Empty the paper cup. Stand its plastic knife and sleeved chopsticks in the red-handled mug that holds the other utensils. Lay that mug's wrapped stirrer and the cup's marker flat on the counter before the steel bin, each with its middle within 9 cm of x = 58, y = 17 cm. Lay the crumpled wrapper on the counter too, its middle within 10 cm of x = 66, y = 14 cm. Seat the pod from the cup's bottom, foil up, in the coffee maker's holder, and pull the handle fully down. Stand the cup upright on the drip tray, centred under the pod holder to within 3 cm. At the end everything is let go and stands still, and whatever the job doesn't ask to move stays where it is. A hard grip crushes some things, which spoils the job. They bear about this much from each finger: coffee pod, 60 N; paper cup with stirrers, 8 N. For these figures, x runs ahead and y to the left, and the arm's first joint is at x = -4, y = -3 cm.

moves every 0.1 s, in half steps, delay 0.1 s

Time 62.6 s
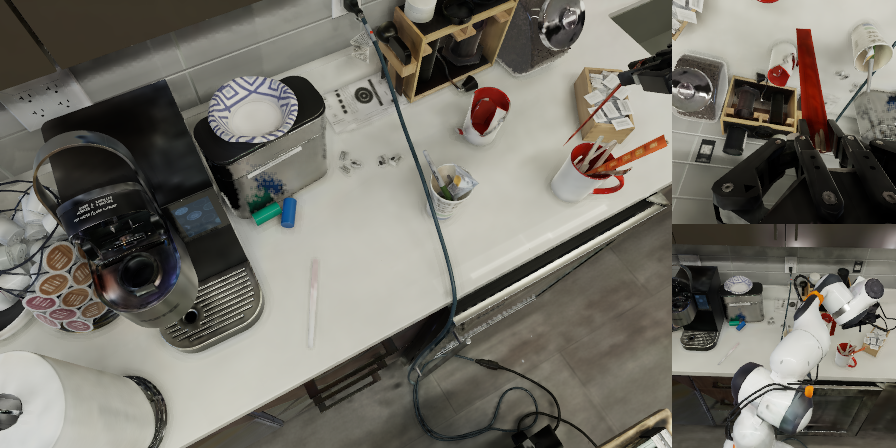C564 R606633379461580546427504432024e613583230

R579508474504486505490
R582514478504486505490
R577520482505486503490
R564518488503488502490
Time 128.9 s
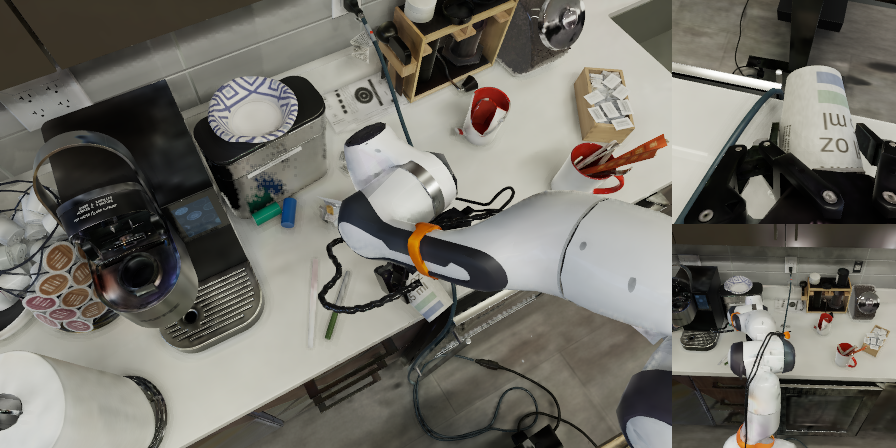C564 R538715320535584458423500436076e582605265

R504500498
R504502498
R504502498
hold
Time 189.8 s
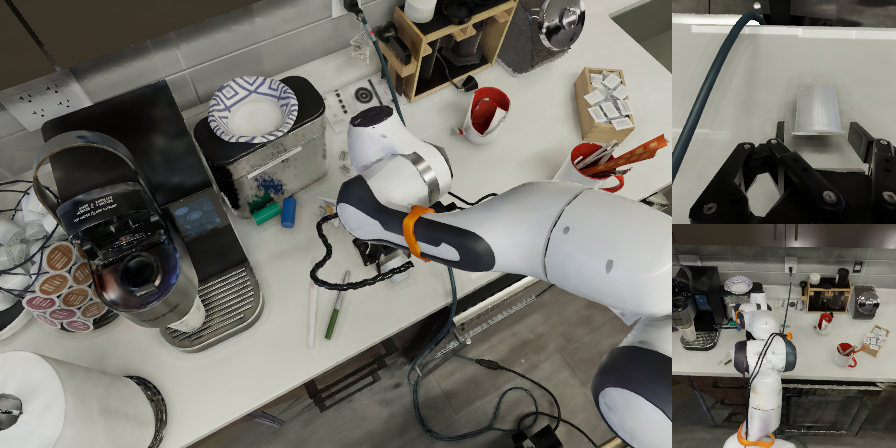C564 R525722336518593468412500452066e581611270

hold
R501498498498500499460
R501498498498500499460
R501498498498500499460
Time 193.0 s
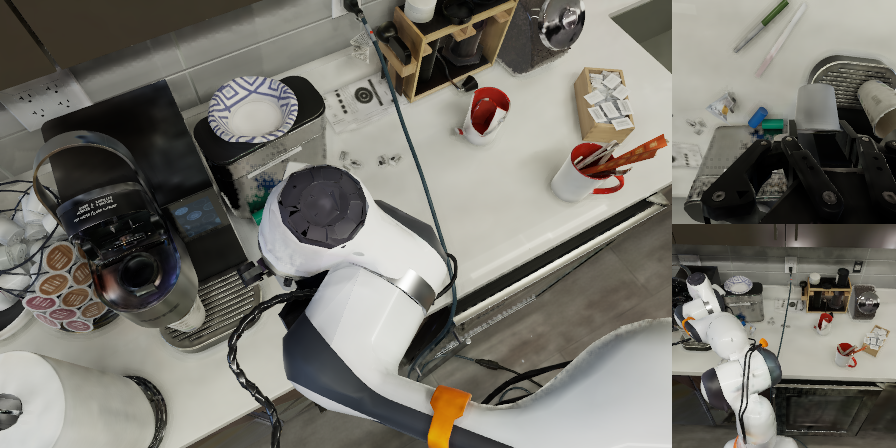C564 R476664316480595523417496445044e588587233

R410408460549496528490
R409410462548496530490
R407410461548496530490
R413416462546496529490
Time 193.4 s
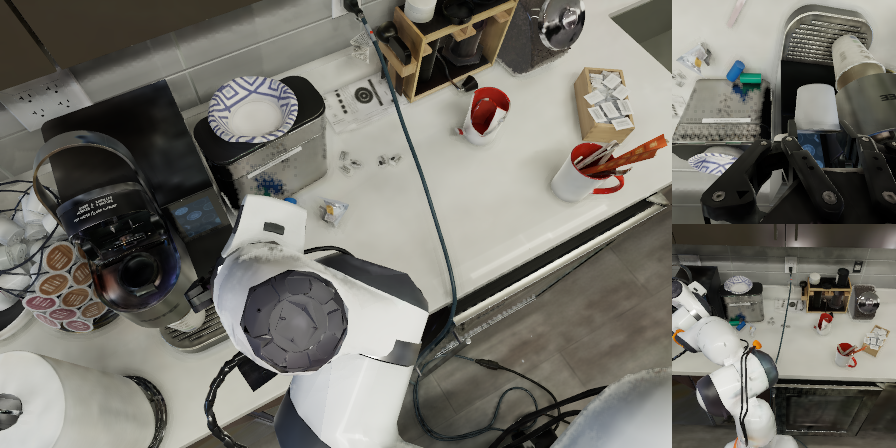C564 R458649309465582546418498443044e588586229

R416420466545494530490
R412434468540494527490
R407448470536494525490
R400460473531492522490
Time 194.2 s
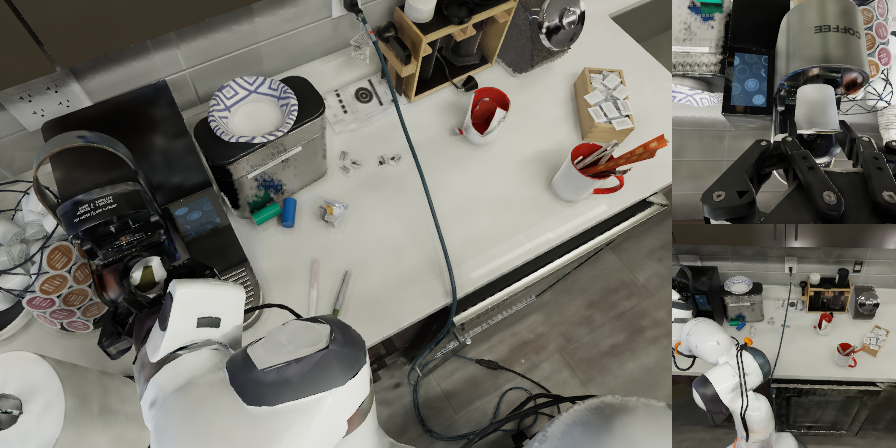C564 R437636302450555567420500441044e582588231

R446506527505496503490
R450504522505496503490
R457500519505496503490
R463498516506496501490
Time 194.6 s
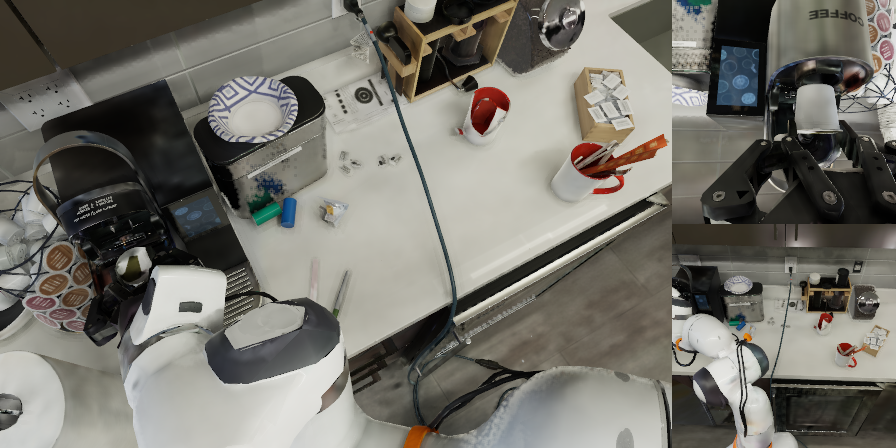C564 R432637306449554567420499440044e577591235

R467498513506498501490
R470498513506498501490
R471498511504498500490
R473498510504496500490
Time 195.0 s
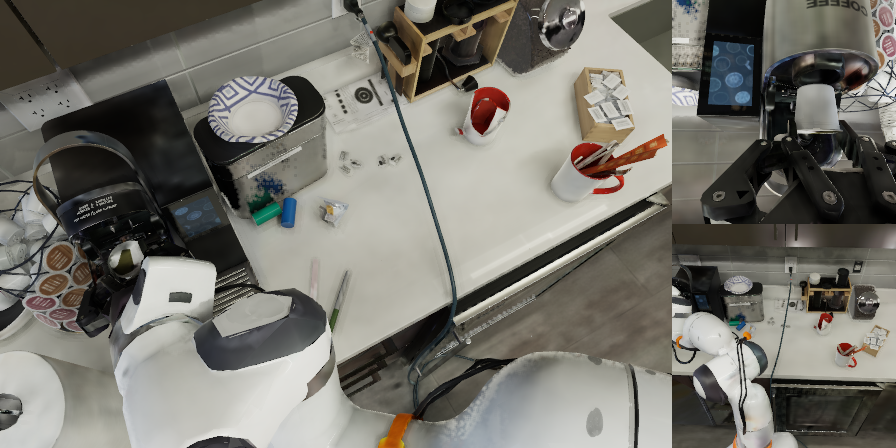C564 R429638308449554567420499440044e575593237

R477496508505496499490
R482494503505496499490
R484494500507496500490
R488494498508496498490
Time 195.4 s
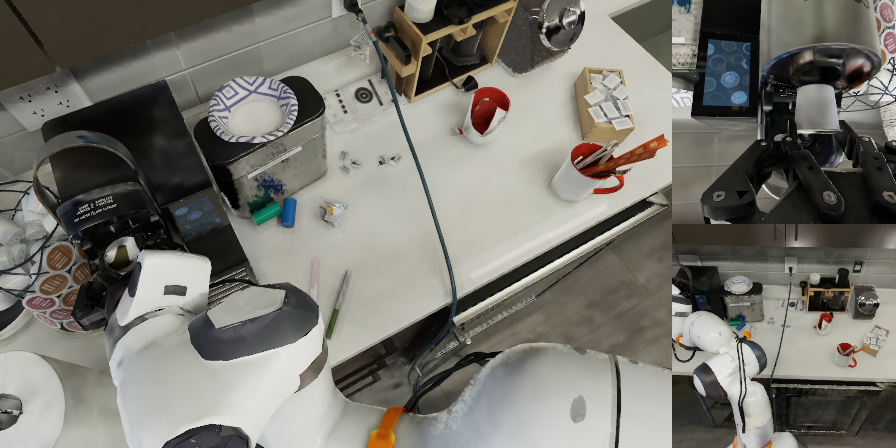C564 R427639310449554567420497441044e573594239

R489494496508496498490
R489494496506496497490
R490494497505496499490
R494496499
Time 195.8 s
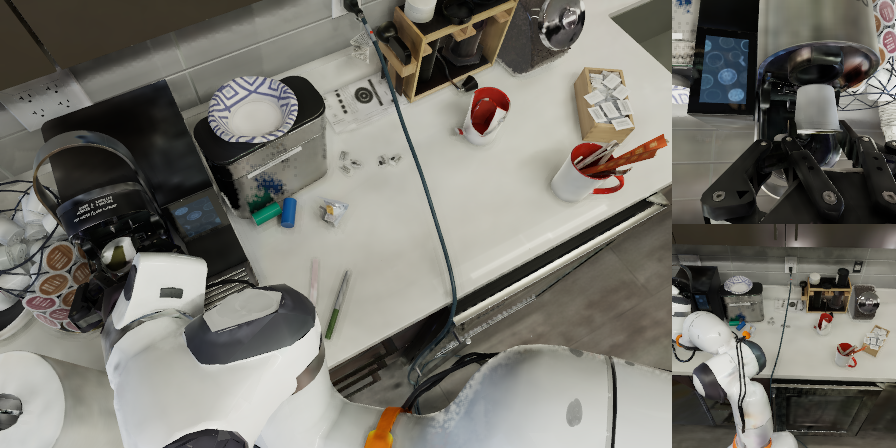C564 R426638309448553567420499440044e573594239

hold
hold
hold
hold
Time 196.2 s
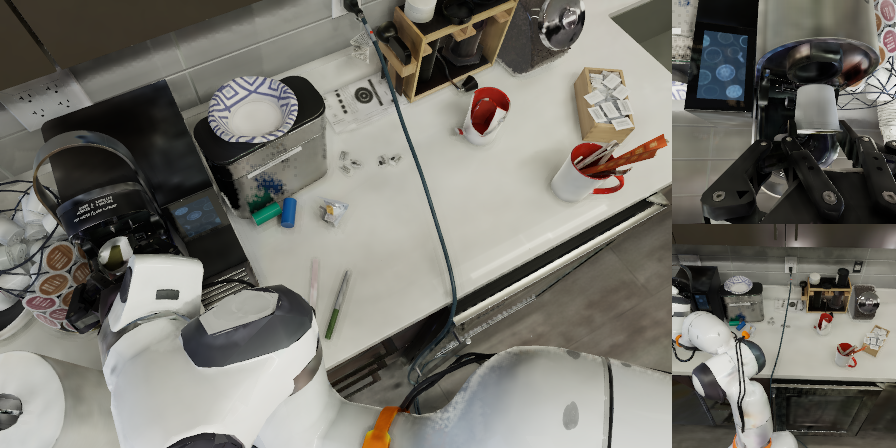C564 R426638309448552568421500439044e572594239

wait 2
R502502497501500503490
R505502496504500505490
R506508494506500506490
R508516493505500507490
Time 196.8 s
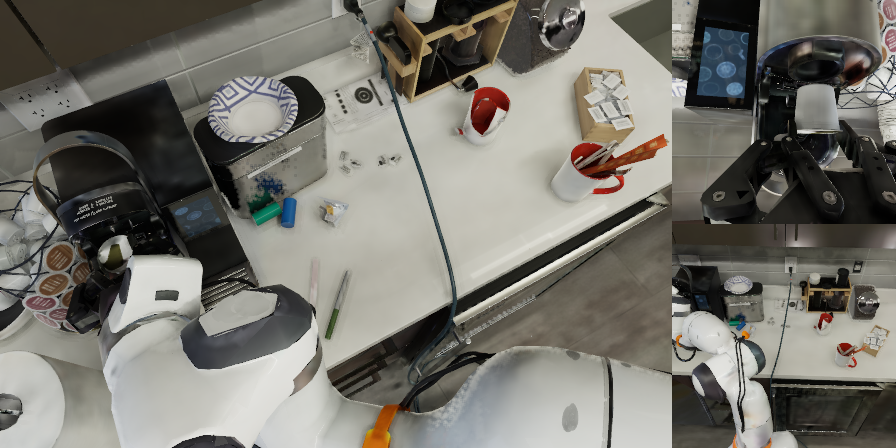C564 R425637310448550569421502439044e572594239

R509530492
R511538493
R509544492
R508542493
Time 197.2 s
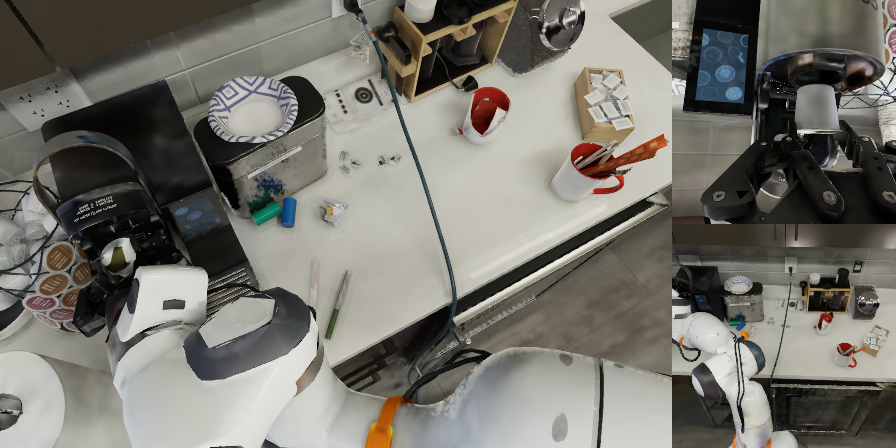C564 R425640310447548570421503439044e572595238

R507538492
R508534493
R509540492495502501490
R509546492495502501490
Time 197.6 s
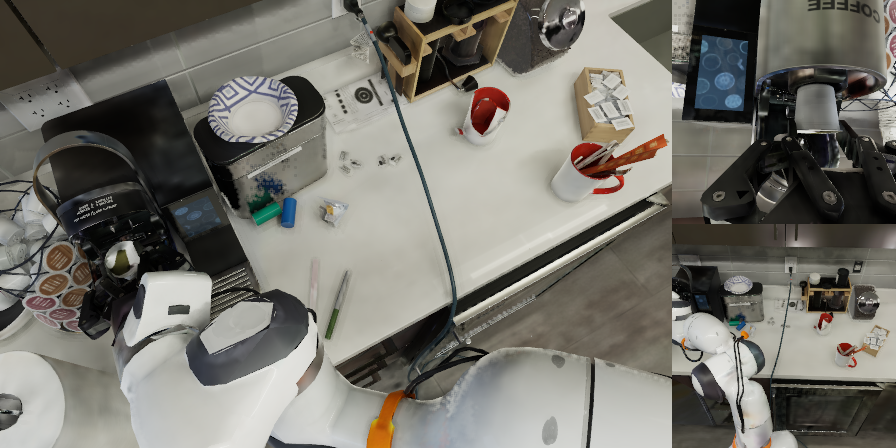C564 R425642310447547571421503439044e572595239

R509552492493502500490
R509558492493502500490
R509558492491502499490
R509558492491502499490
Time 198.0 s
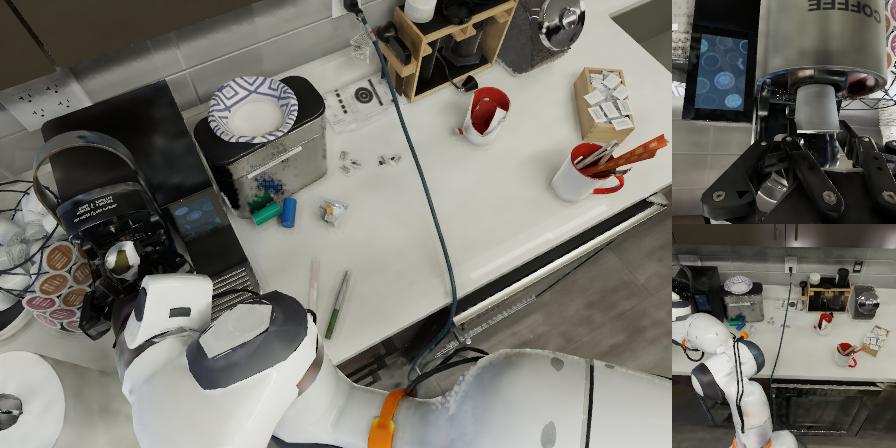C564 R425642310447545571421503439044e571595238

R509558492491500499490
R509558492491500499490
R509558492489500499490
R509558492489502499490
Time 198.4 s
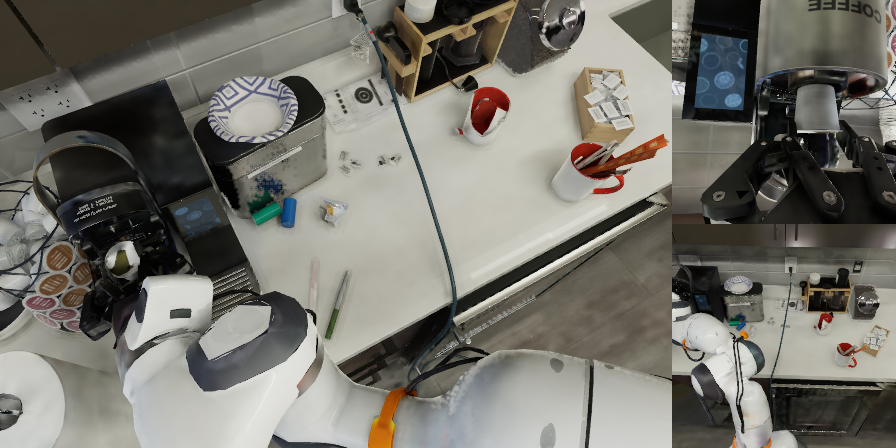C564 R425642310446545572421503439044e571595238

R509558492489502499490
R509558492489502499490
R509558492489502499490
R509540492490500501490
R509522492492500502490
R509504492492500502490
R509486492494500503490
R509486492494500503490
R509486492494500503490
R509490492
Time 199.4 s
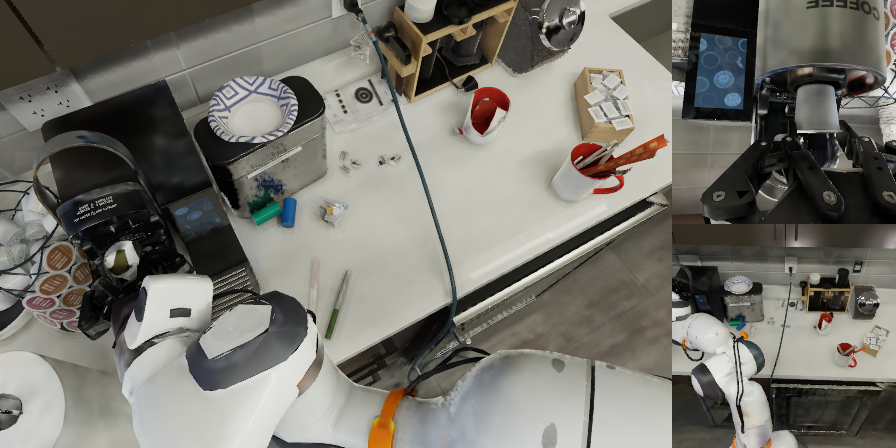C564 R425642309446545571421502439044e571595238

R511494493
R512496491
R512496491
R513496494
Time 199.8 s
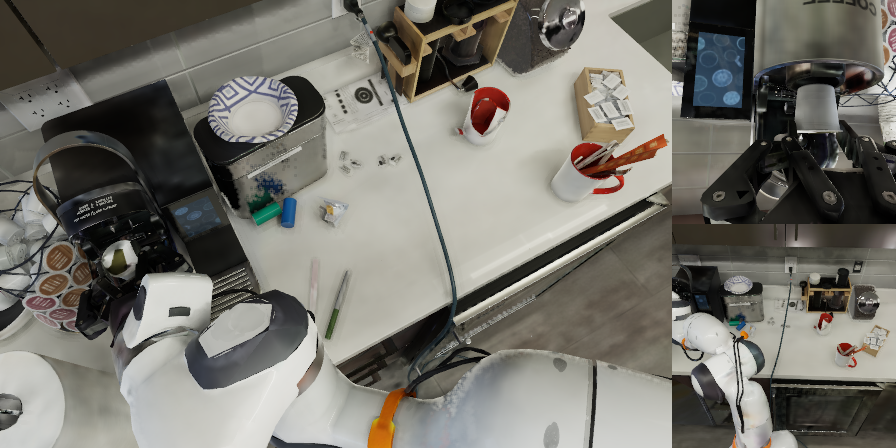C564 R425641309446545571421501439044e572595238

R512498495
R513502498
R510506499
R507506500
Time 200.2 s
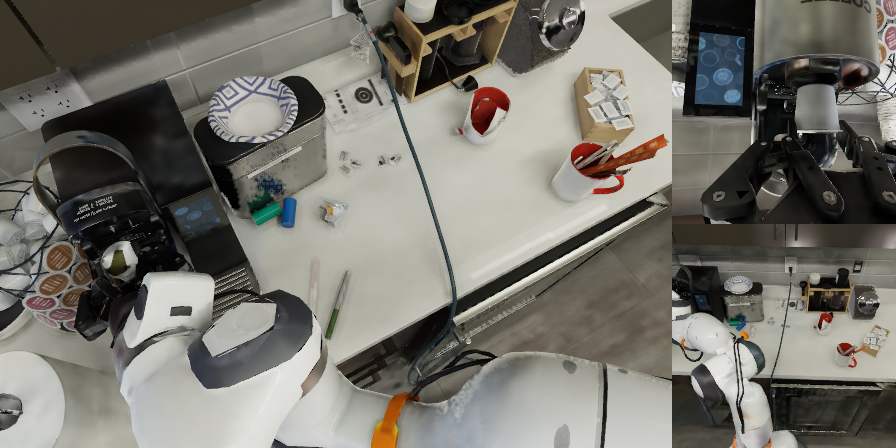C564 R426640309446546570421500439044e572594238

R504504500
hold
hold
hold
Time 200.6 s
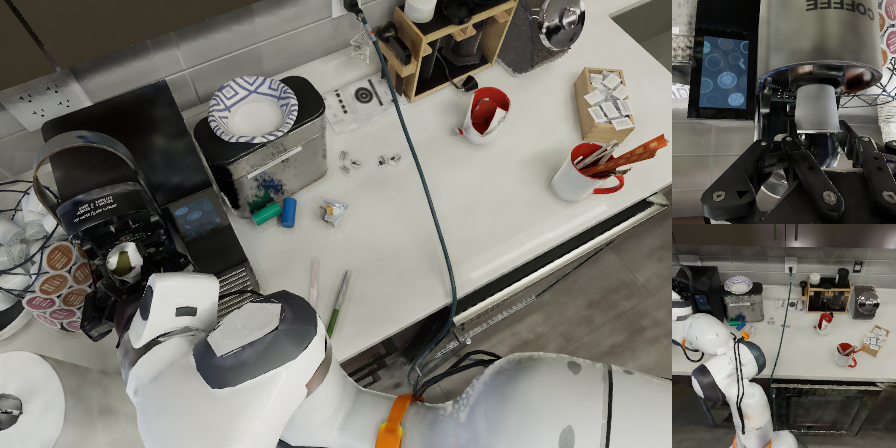C564 R427641308446546570421500439044e573593237

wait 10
R498504499
R498508499
R498514499
R497518498
R497522498
R497526498
R496530500
R495532501
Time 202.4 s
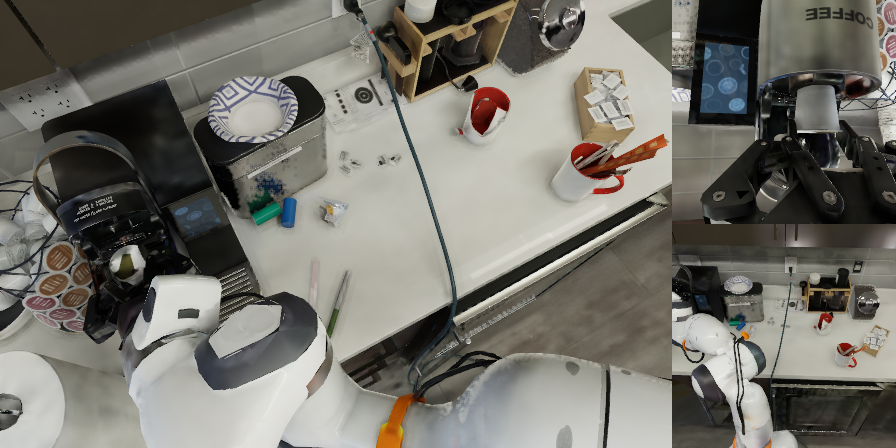C564 R427642308446547570421500439044e573593237

R495534501
R494528503
R494530503
R495530504
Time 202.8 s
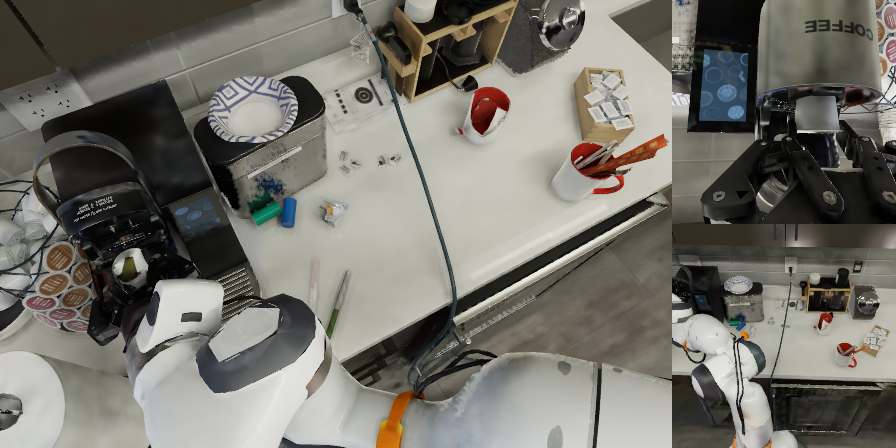C564 R427645308446547570421500439044e573594238

R496532502
R496532502
R496528502
R495522501
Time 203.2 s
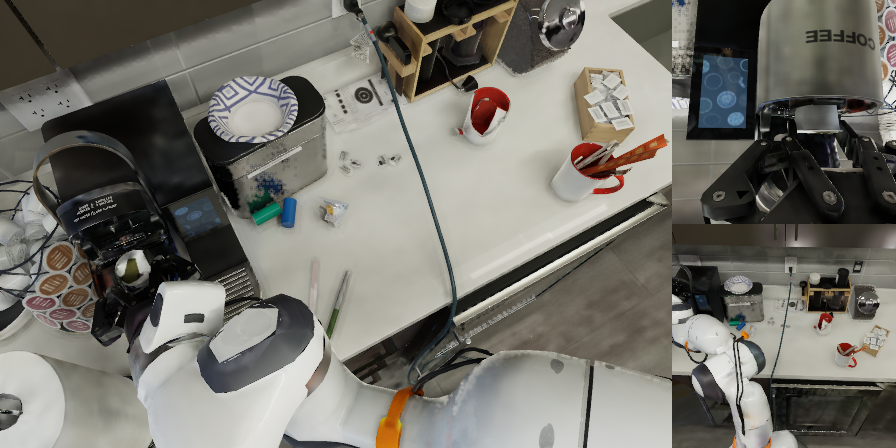C564 R427647308446547570421500439044e572594238

R496518500
R497516501
R497516501
R497516501
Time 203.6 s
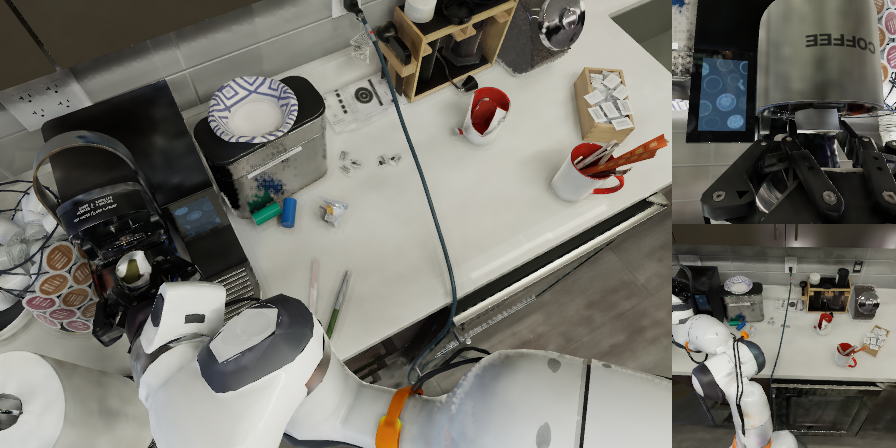C564 R427648308446547570421500439044e572594238

R497514501
R497512501
R497506501
hold
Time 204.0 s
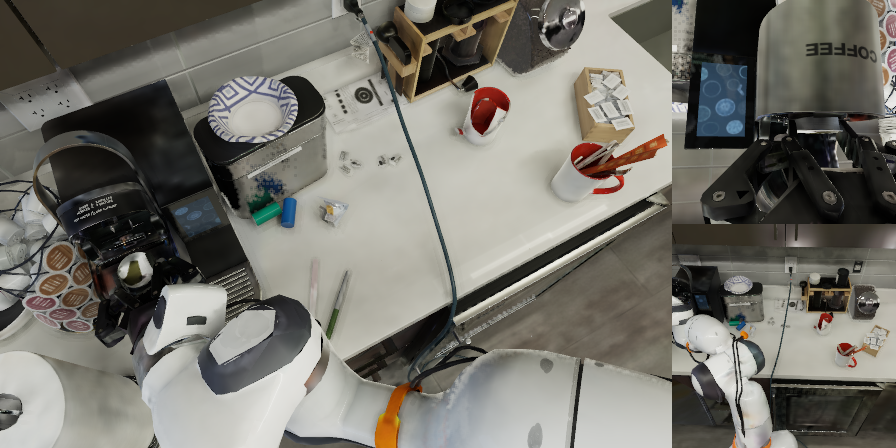C564 R427650309446546570421500439044e571595239

hold
hold
hold
R498496499501500498518
R498496499501500498518
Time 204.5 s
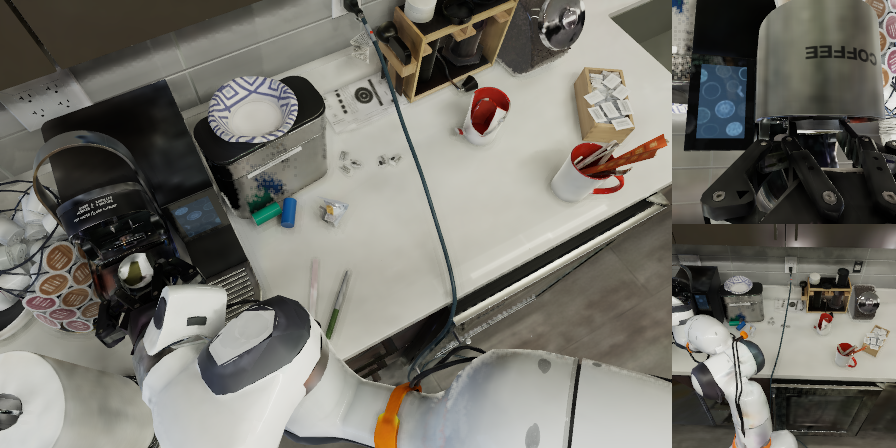C564 R427650308446546570421500439044e571595239

R498496499501500498518
R499496502501500498512
R501496503
R500496504
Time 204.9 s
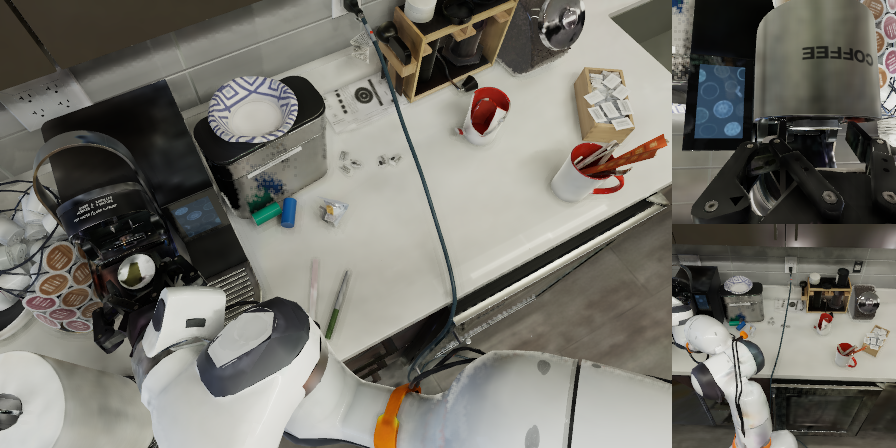C564 R426650308446546570421500439062e571595239

R501496503
R501496503
R501498503
hold
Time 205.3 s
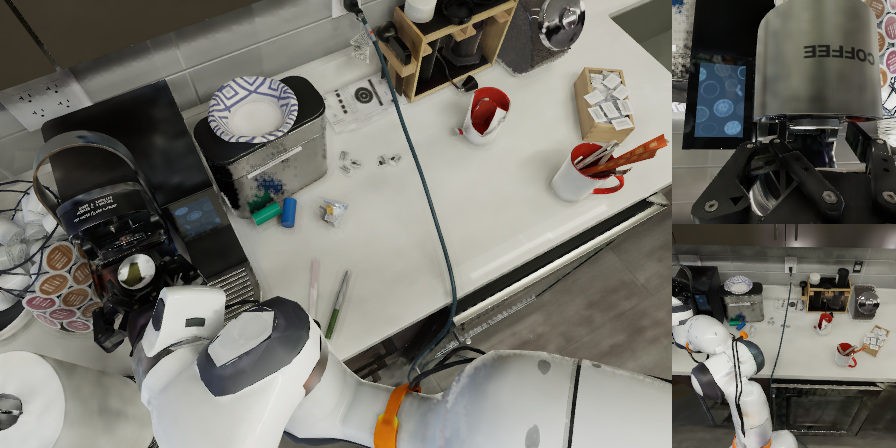C564 R426650308446546570421501439062e571595239

hold
hold
R507486492
R512470486
R535438471489494491500
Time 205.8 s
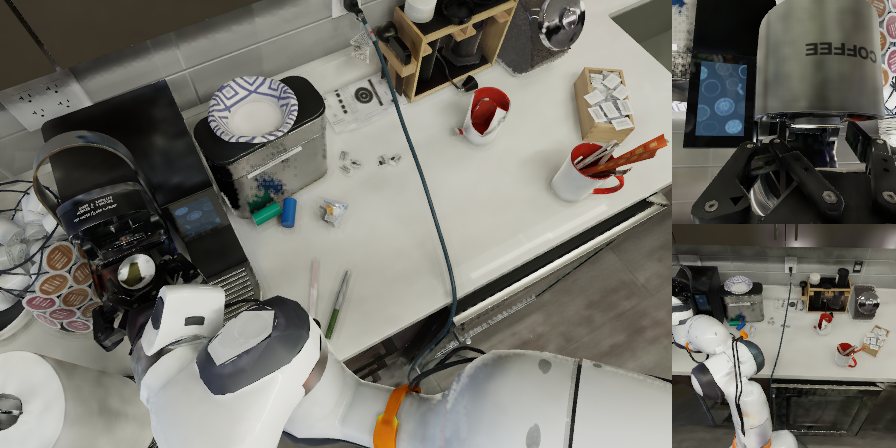C564 R427649308446546570421501439062e572595238

R559412458478490483500
R572412479477478480482
R582424506481468480482
R580456541487462483464
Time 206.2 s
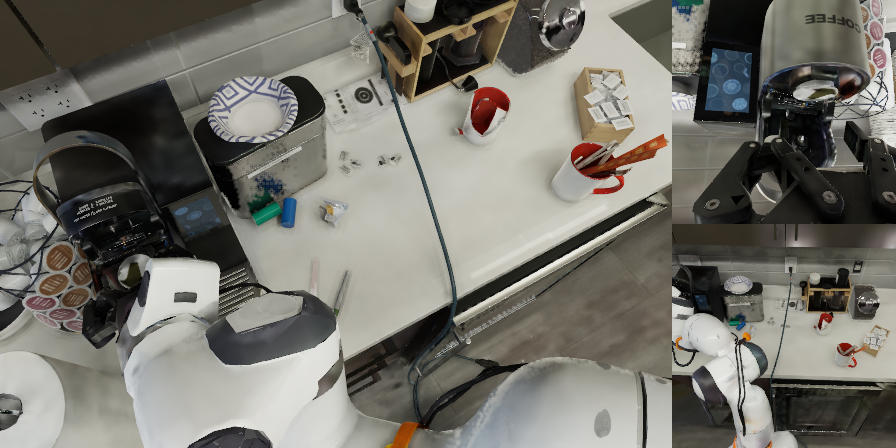C564 R431638306447558562424500435054e577591236

R572480564490460485473
R554496559493464489482
R539496561494464490468
R526492563494462490477
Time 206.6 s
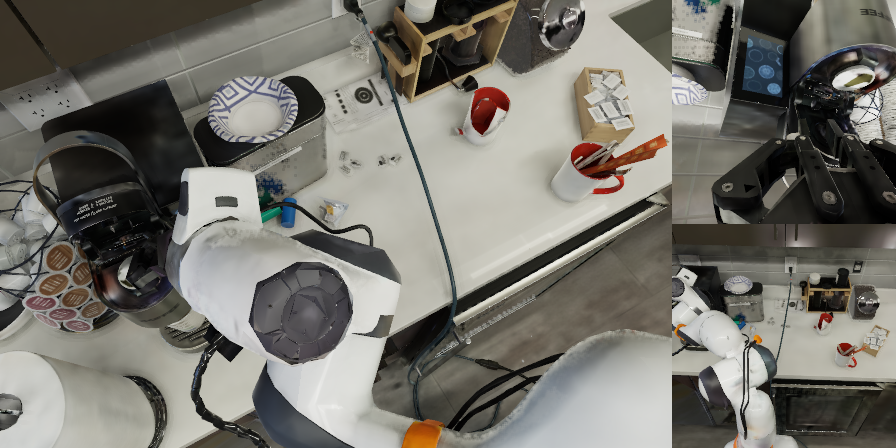C564 R441633316442567547437500422023e583589236

R514490552495468493477
R499488557500468504487
R486486557503466515500
R476488562506464526500
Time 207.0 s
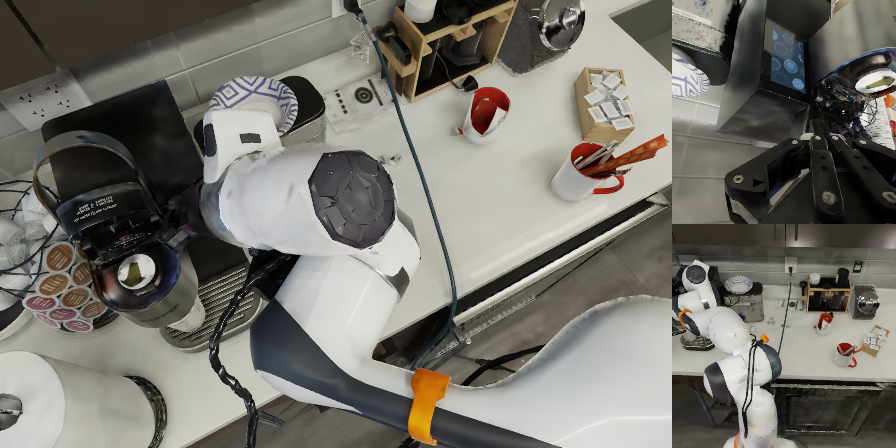C564 R445631324438569537449501414000e585589239

R470484573508464534500
R462482578509464537500
R457480579510464538500
R452474581509464540500
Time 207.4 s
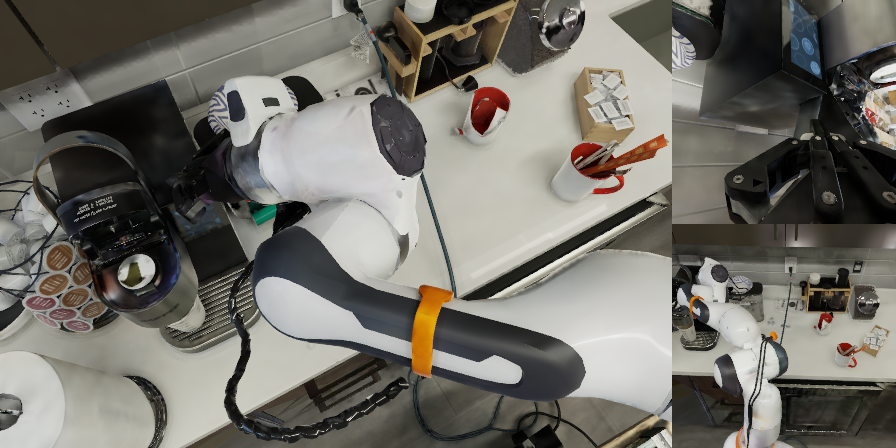C564 R442631331425561525467498406000e586592247

R448470583507464543500
R446468582506464545500
R446468582505464544500
R443472567502472536500
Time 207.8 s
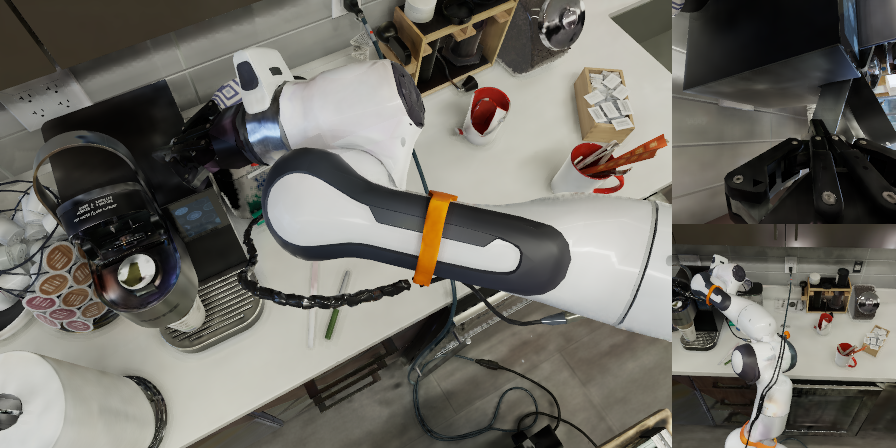C564 R437630341412547512486500401000e586602264

R442474552501480531500
R441476531500488521500
R440478512499494513500
R446480501500498507500
